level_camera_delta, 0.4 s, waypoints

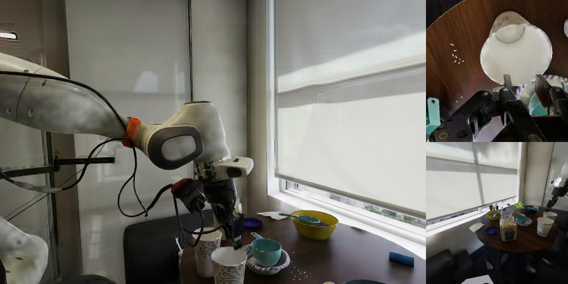R 47 277 569, 24 97 9, -38 1 93, 33. Camera 424, 0 6 100, 100 1 0

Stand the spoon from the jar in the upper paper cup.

R505419610485438511501
